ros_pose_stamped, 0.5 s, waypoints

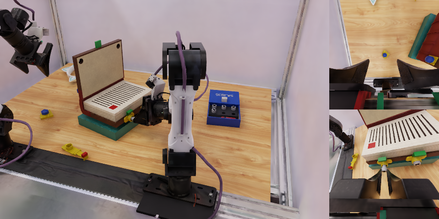R 227 -90 72, 22 95 -23, 93 -28 -25, 16. L 257 327 186, 58 -1 -82, -1 -100 0, 89. Camera -556 -440 623, 81 26 -52, 30 -95 0
right_pose: {position: {x: 0.2273, y: -0.0895, z: 0.0720}, orientation: {x: -0.672, y: -0.404, z: -0.433, w: 0.444}}
right_gripper: {position: 0.0159}
left_pose: {position: {x: 0.2572, y: 0.3269, z: 0.1856}, orientation: {x: 0.953, y: -0.003, z: 0.302, w: 0.004}}
left_gripper: {position: 0.0891}

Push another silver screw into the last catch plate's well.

right_pose: {position: {x: 0.2291, y: -0.0853, z: 0.0701}, orientation: {x: -0.673, y: -0.398, z: -0.437, w: 0.445}}
right_gripper: {position: 0.0000}
left_pose: {position: {x: 0.2573, y: 0.3268, z: 0.1856}, orientation: {x: 0.953, y: -0.004, z: 0.303, w: 0.004}}
left_gripper: {position: 0.0897}
